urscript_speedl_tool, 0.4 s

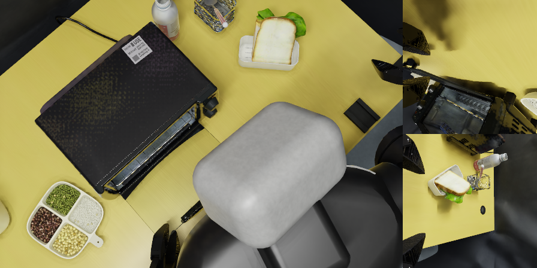R 401 943 385, -62 58 53, 67 4 74, 92. L -76 1116 -23, 13 41 90, -40 -81 43, 35. Camera 1173, 0 98 19, 100 0 0

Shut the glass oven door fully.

speedl(in_tool([0.000, 0.000, 0.000, 0.00, 0.00, 0.00]), a=5) # right
rq_move(0) # right
speedl(in_tool([0.004, -0.012, 0.004, 0.00, 0.00, 0.00]), a=5) # left
rq_move(163) # left
